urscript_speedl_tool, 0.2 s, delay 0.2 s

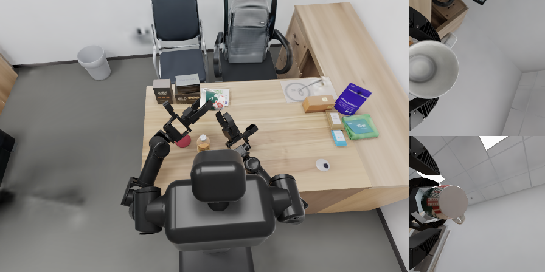R 55 896 634, -46 -66 59, -30 74 60, 94. L 10 847 668, 75 -35 56, 26 -62 -74, 88. Camera 1175, -2 87 48, 100 2 0

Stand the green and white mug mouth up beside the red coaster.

speedl(in_tool([0.000, 0.000, 0.000, 0.00, 0.00, 0.00]), a=5) # right
rq_move(0) # right
speedl(in_tool([0.011, -0.005, 0.004, 0.00, 0.00, 0.00]), a=5) # left
rq_move(94) # left
